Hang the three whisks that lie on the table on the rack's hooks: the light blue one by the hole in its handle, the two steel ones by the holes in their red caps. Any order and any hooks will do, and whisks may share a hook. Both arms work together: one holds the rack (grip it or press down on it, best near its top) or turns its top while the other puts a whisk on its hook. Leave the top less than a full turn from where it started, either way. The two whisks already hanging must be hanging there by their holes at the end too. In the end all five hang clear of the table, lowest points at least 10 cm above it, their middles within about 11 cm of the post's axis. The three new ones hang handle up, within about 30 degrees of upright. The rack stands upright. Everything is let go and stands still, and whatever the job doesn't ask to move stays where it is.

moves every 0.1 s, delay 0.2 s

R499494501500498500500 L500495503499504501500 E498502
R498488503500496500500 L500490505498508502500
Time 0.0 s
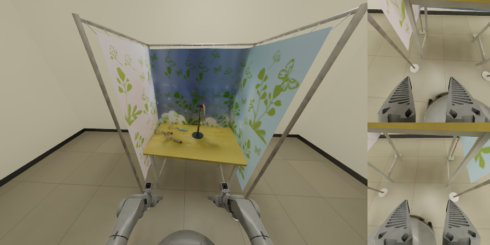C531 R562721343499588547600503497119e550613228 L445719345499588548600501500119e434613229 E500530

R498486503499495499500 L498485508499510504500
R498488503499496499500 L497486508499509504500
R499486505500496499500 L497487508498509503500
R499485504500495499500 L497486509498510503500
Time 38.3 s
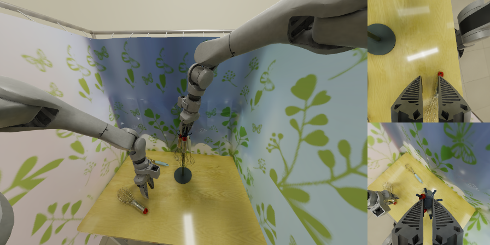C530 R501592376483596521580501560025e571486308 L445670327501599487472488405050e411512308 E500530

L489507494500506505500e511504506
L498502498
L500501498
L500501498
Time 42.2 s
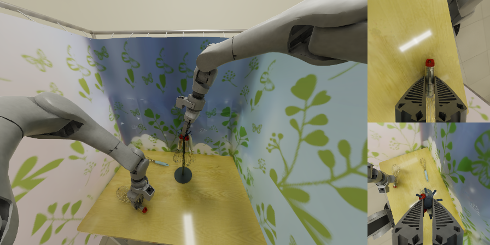C530 R502592376477597512542499591026e574492311 L432685320482598490458483411025e419522314 E500530

R497500499500484500500 L499494499
R497500500500490500500 L498496498
R497501499500491500500 L498496498
R498501499500489500500 L499495499
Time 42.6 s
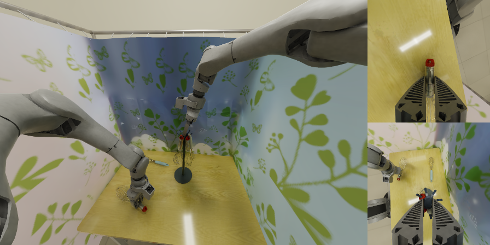C530 R501592376476597506521499598026e574493311 L432683320482598490458483411025e419521314 E500530

R499500500500489500500 L499495499
R499500500500490500500 L498496498e494499497
R498501500500490500500 L498496498e493499497
R498501500500491500500 L500496499
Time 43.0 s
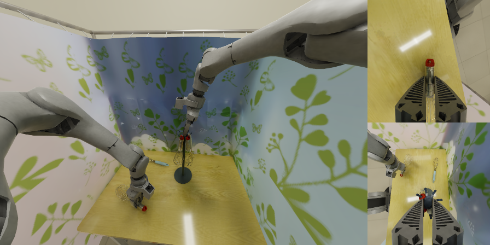C530 R501592376476597503507499600025e574493312 L432681320482598490458483411025e418520313 E500530

R498500500500492500500 L500497499
R499501500500492500500 L500497500
R499501500500492500500 L500496501
R499501500500492500500 L500496500
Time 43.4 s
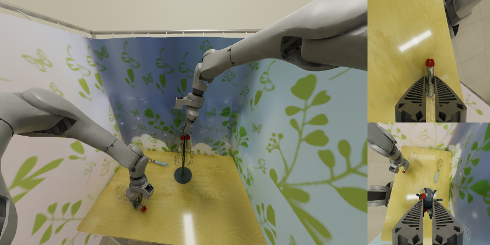C530 R501592376476597500495499600025e574494312 L431680319481598489459482411025e417519313 E500530

R499501499500492500500 L499496500
R499501499500494500500 L499497500
R499501500500494500500 L499497500
R499501500500493500500 L499497499
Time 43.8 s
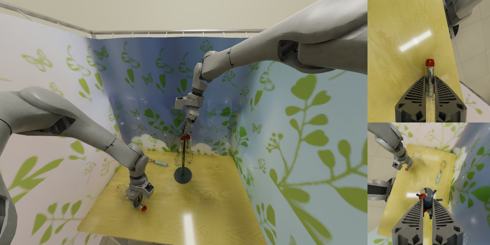C530 R501592376477597498484499599025e573496313 L432679320482598489459483411025e416518313 E500530

R499501500500492500500 L499497499
R500501499500492500500 L498496499
R500501499500494500500 L498497499
R499501500500497500500 L499498499
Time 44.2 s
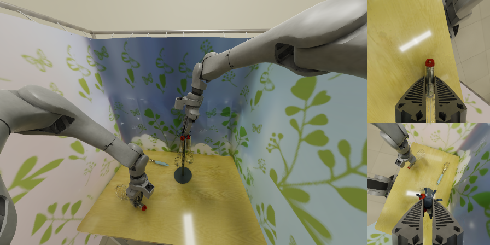C530 R501592376477597496475498597025e573497313 L432678320482598490459483411025e416518312 E500530

Re498497499 L499499499
Re498496499
hold
hold
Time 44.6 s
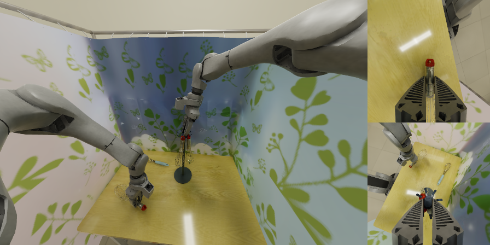C530 R501592376477597495471499596025e572497314 L432678320482598490459483411025e416517312 E500530

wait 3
R499500499500497500500
R499500499500494500500
R499500499500492500500
R499501500500492500500
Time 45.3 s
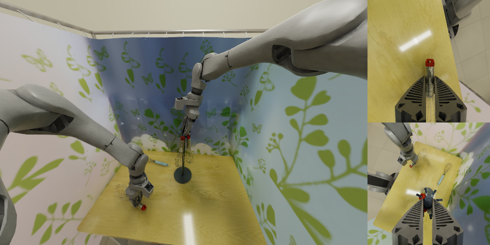C530 R501592376478597494469498595025e572497314 L432678320481598489459483411025e416517312 E500530

R499501500500495500500
hold
hold
hold
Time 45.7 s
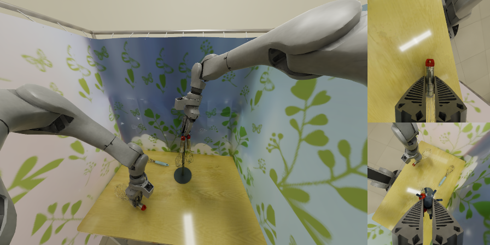C530 R501592376478597492461499592025e571498314 L432678320481598489459482411025e416517312 E500530

L503498502500499498490e497498498
L514491510500495494490e491492494
L529481523500489487490e484486489
L544467542502485480490e478480483
L555449560505483474490e473477477
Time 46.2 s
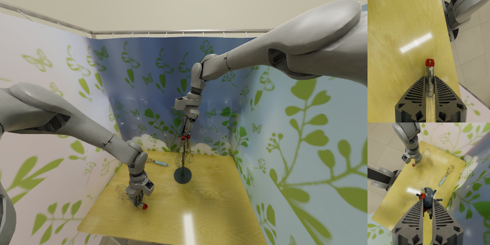C530 R501592376478597492461499592025e571498314 L435675321488598487463484409025e414515310 E500530

L562429575508483470490e470477472
L561408587511484466490e470479468
L553390591514486465490e471482466
L539380588517489467490e474486467
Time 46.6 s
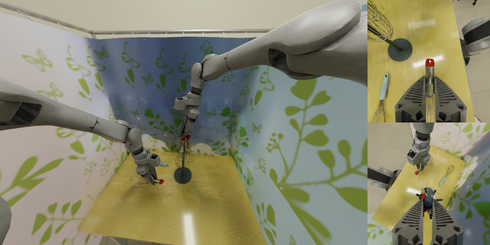C530 R501592376478597492461499592025e571498314 L458653344528596495482500402025e404507301 E500530

L524383573517491472490e478490470
L511402555515494479490e483493476
L504436534510497487490e490496485
L500472514505498494490e496499494
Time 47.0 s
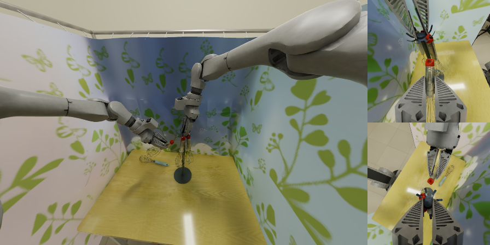C530 R501592376478597492461499592025e571499314 L473608375564574519502524403025e394502290 E500530

L499492504
L501497502
L502497502
L501498502
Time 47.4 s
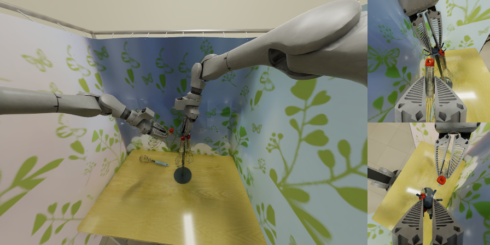C530 R501592376478597492461499592025e571499314 L474597380569568525506529405025e392501286 E500530

L501498502
hold
hold
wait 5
L505502499
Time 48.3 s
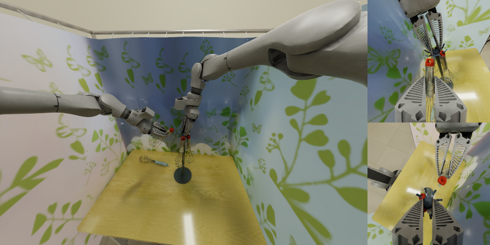C530 R501592376478597492461499592025e571499314 L474596381570567526506530405025e392501286 E500530

L510503499
L511505497
L509506497
L507506497
L505506497
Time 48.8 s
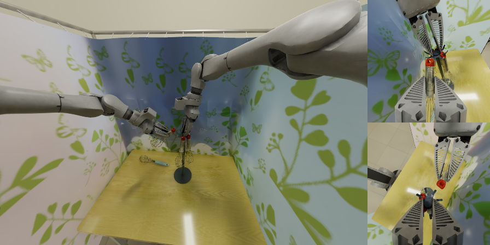C530 R501592376478597492461499592025e571499314 L477597381570567526507531405025e393501287 E500530

L505506497
L505506498
L505506497
L505507497499501499490
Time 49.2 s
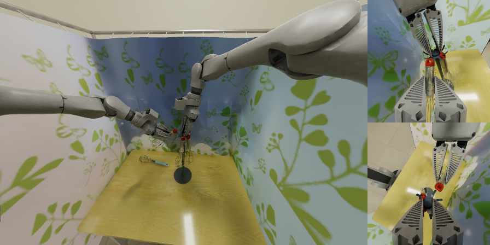C530 R501592376478597492461499592025e571499314 L479599381570567526507531405025e394501288 E500530

L506508497499501498490
L505508498499500497490
L506507498498500494490
L506506498498500492490
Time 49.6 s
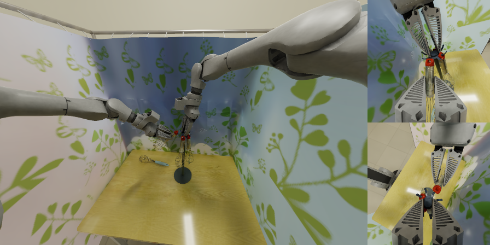C530 R501592376478597492461499592025e571499314 L481601380571565525507530405025e394503290 E500530

L503507498498500494490
L503506498498501493490
L504505498498501492490
L504506498498500492490
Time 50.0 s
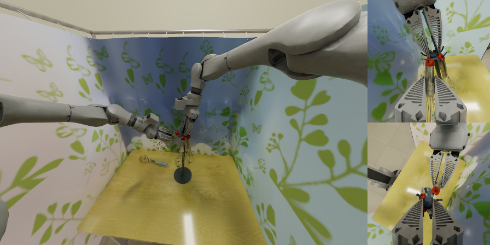C530 R501592376479597493461499592025e571499314 L483602380577559524509527404025e394507292 E500530

L504505498498500494490
L503504498499500494490
L503504498499501494490
L503504498498501495490
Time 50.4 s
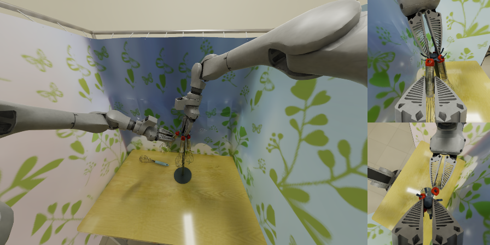C530 R501592376479597493461498592025e571499314 L485604379583551523511524404025e395513295 E500530

L503504498498500495490
L503504498499500496490
L502503498499500496490
L501502498499501497490
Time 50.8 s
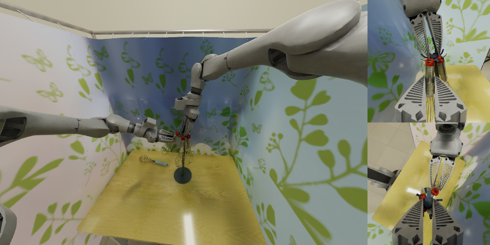C530 R501592376479597493461498592025e571499314 L486604379587545522513522403025e396517297 E500530

L501503498499501497490
L502503498499500497490
L503504498499500497490
L503503499499501496490
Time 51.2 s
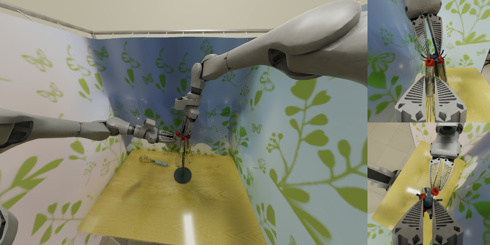C530 R501592376479597493461498592025e571499314 L487605379589541521514520403025e397520298 E500530

L502503498499501496490
L502504498499500496490
L502503498499500496490
L502504498499500497490
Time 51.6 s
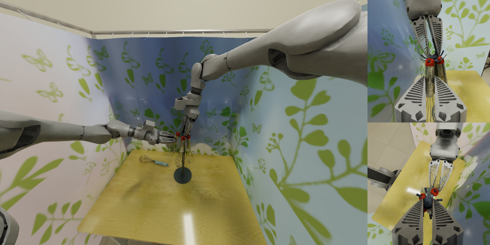C530 R501592376479597493461498592025e571499314 L488605379591535520515518403025e398524300 E500530

L501503498
L501502498
hold
hold
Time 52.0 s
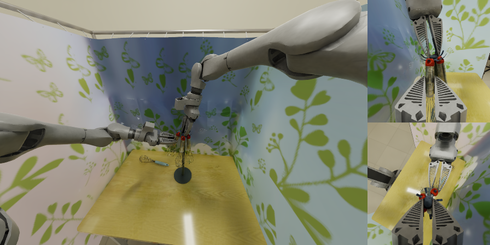C530 R501592376479597493461498592025e571499314 L488606379592533520515517403025e398527300 E500530

L500500499500501500514
L500500499500501500513
L500501499500500500510
hold
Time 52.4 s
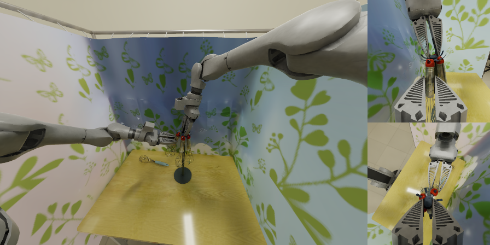C530 R501592376479597493461498592025e571499314 L488606379592533520515517403031e398527301 E500530

hold
hold
L496500498
L492498498
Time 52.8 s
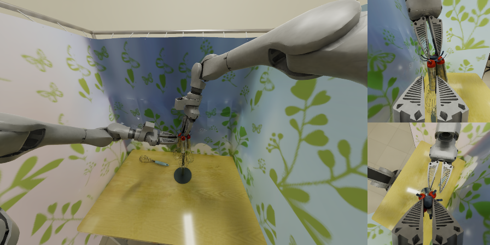C530 R501592376479597493461498592025e571499314 L489606379592532520515517403036e398527300 E500530

L491497498
L492496499499500503508
L492496499499499505508
L493494499500499506505
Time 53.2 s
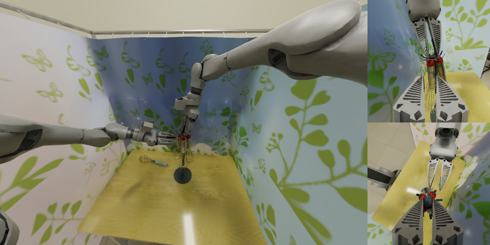C530 R501592376479597493461498592025e571499314 L486606378592534520515517403038e397526299 E500530

L494494501500499505500
L492493501499498509500
L489493499498497514500
L488486501499497515500
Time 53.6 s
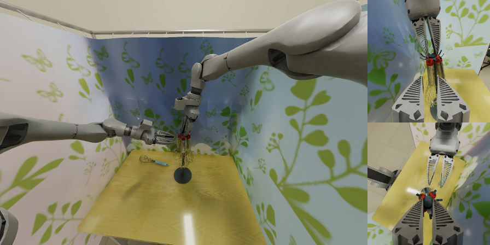C530 R501592376479597493461498592025e571499314 L483605376589542520514517402043e394519296 E500530

L488485502499497515500
L493489503500498509500
L498493503
hold
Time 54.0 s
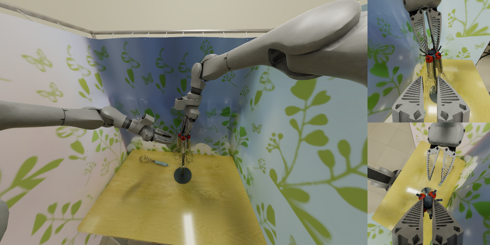C530 R501592376479597493461498592025e571499314 L479602376578559521514516402043e392508289 E500530

hold
hold
L495514502499500504500e504501505
L482550505497501515500e513504519
L463592509496503528500e527510536
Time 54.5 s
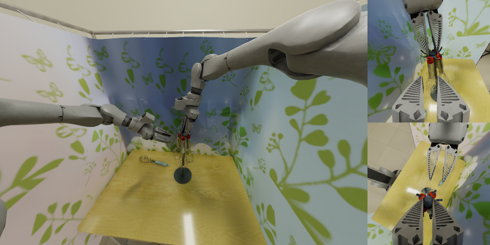C530 R501592376479597493461498592025e571499314 L478602376577561522514517402043e393507290 E500530

L448620512496505538500e540520548
L444624518498508542500e552532553
L452614523501509542500e559543550
L468596526505510537500e562550541
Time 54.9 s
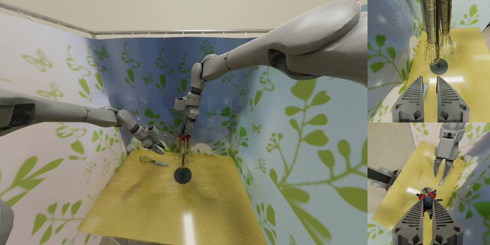C530 R501592376479597493461498592025e571499315 L461638382545588517501518402043e404512302 E500530

L488575524507510529500e558550529
L503553520507508521500e548543517
L509532510504505512500e531529509
L506515501501502504500e513514503
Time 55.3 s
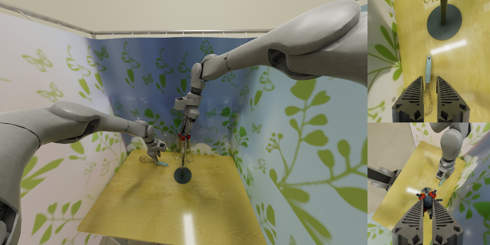C530 R501592376479597492461498592025e571499315 L449672395501597523479523405043e425528317 E500530

L501505499
hold
hold
hold
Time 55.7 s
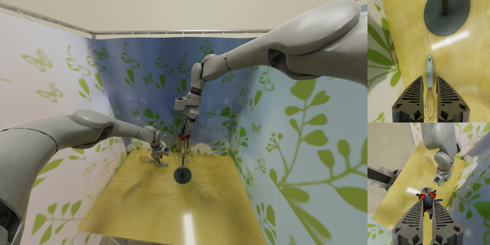C530 R500592376479597492461498592025e571499315 L450677396495597525474523406043e432534319 E500530

L500507502499499500496
L500512504
L503514501
L503515500
L502515501499500500500
L502511500
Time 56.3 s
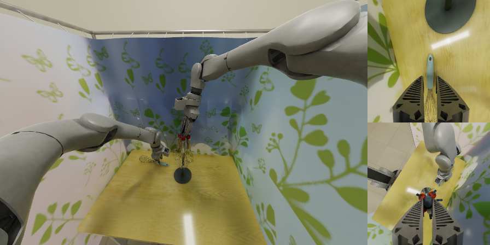C530 R500592376479597492461498592025e571498314 L450682398495597525475523406040e435539319 E500530

Re498494498 L502511500
Re498493498 L502512501
L502512500
L503510500
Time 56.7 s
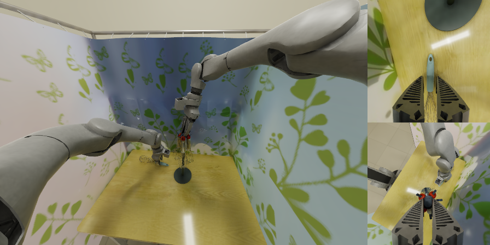C530 R500592376479597493461498592025e570498314 L449685399494597525476523406040e438543319 E500530

L502508500
L502507499
L502505499499501500492
L503502499499501500492
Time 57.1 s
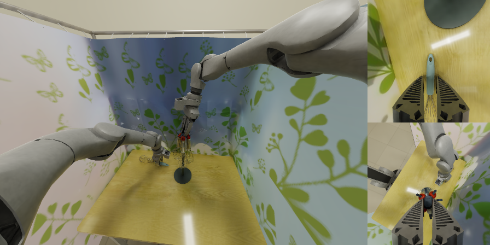C530 R500592376479597493460498592025e570497314 L449689400494597524476522406040e440546318 E500530

L503501499499500500484
L502501499500500500484
L502501499500500500485
L502501499500500500486
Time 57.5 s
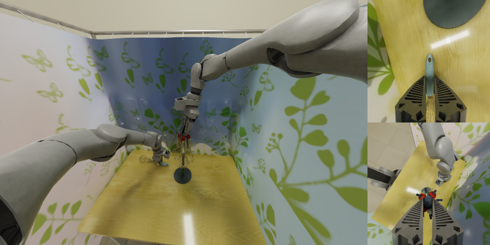C530 R500592376479597493460498592025e570497314 L449689400494597524475522406024e442547318 E500530

L502501499499500500492
L501501499499500500492
R500500501500505501500 L501498499500500499492
R500500501500510501500 L500495499
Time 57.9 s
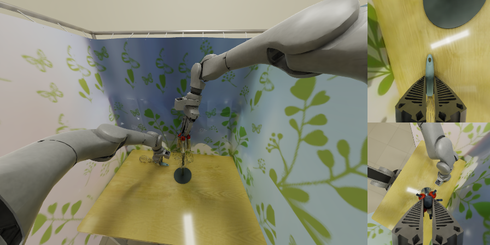C530 R500592376479597493460498592025e570497314 L450689399494597524475521406023e442547318 E500530

R502500500500511500500 L500492500
R503500500499509500500 L498490503
R503500500499507500500 L498490502
R503500500499506500500e499491496 L497492502
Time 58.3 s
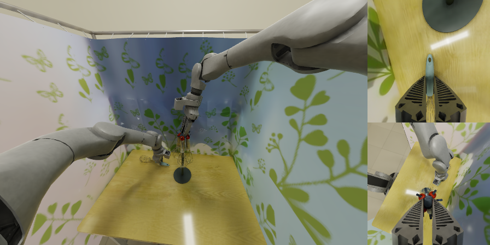C530 R500592376477597496471497596025e571495313 L451687399495597524475522406023e440545319 E500530

R503500499499505500500e498491496 L498493502
R502500499500504500500 L498493501
R502500500500505500500 L498493500
R503500500499505500500 L497494500
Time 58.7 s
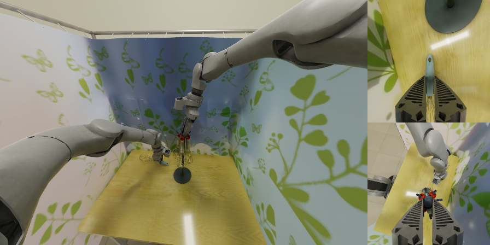C530 R500592376476597497477498597025e570492312 L451685399495597524475522406023e438542319 E500530

R502500500499504500500 L497495501
R502500500499504500500 L497495501
R502500500499504500500 L498496500
R502500500500503500500 L498497500
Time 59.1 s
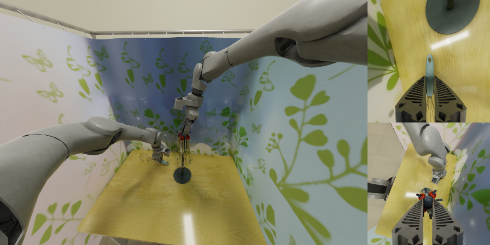C530 R500592376476597498482498598025e571491311 L451682399495597524475522406023e437541319 E500530

R502500499500503500500 L498497500
R502500499499503500500 L498497500
R502500500499503500500 L498497500
L497497501
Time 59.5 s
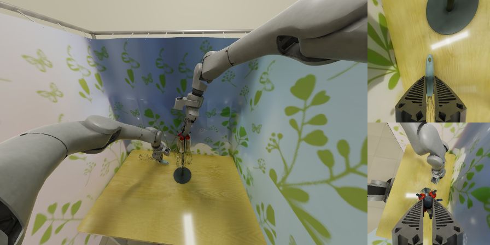C530 R500592376476597499486497599025e571491311 L451681399495597524475522406023e436539319 E500530

R501500500500503500500 L497497501
R501500500500503500500 L498497500
L498497500
R500500501500503500500 L498497500
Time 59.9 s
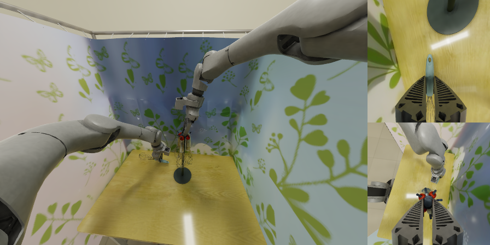C530 R500592376476597499488498599025e571490311 L451680399495597524475522406023e436539319 E500530

R500500501500503500500 L498497500
L498497500
R500500500500502500500 L497497500
L497497500
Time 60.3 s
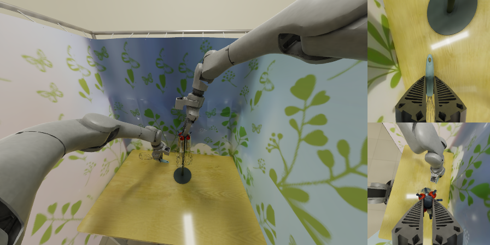C530 R501592376476597500491498600025e571490310 L451679399495597524475522406023e435538319 E500530

L498498500
L498499501
L498500500
L498500501
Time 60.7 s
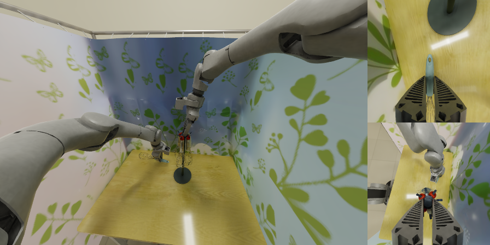C530 R501592376476597500492498600025e571490310 L450678399495597524475522406023e435537319 E500530

L498500501
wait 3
L498496500e498497500
L492485500499498498490e490487500
L484470500499494495490e479474497
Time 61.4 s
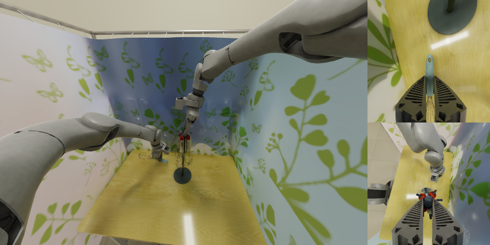C530 R501592376476597500492498600025e571490310 L450678399495597524475522406023e434536319 E500530

L479455499499492492490e469461493
L480442495499490489490e461452486
L486432490499488485490e456447478
L497426481499487482490e453446469
